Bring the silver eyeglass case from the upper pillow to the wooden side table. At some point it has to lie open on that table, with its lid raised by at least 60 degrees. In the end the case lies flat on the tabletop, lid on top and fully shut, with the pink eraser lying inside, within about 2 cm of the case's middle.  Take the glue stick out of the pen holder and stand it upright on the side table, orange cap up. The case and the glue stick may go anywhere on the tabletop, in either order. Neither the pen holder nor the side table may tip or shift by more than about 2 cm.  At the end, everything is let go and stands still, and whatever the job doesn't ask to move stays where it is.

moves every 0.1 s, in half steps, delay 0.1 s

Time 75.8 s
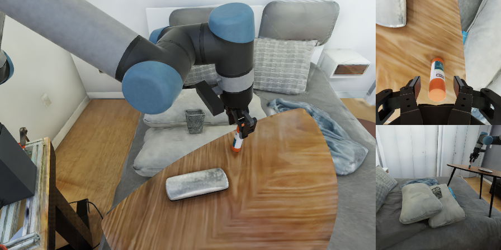C541 R536599356521597514464495593049

hold
R502496498
R502496498
R502496498
R502496498
R500484498500500500535
R496474496500500500535
R496472496500500500535
R493466493500500500535
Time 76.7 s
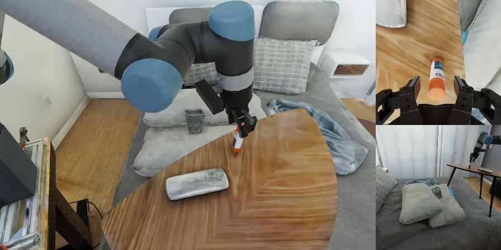C541 R535598356521597514464495593054

R491462493500500500526
R487460491500500500512
R487462491
R483462490
R481462490
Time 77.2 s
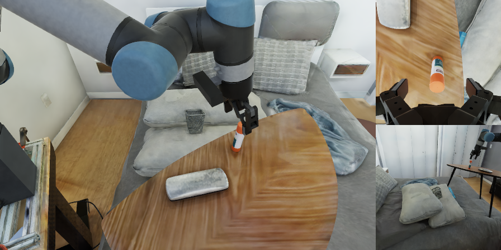C541 R534592355521597513463495593085

R477462487
R479468490
R483478492
R489488495
R492494497
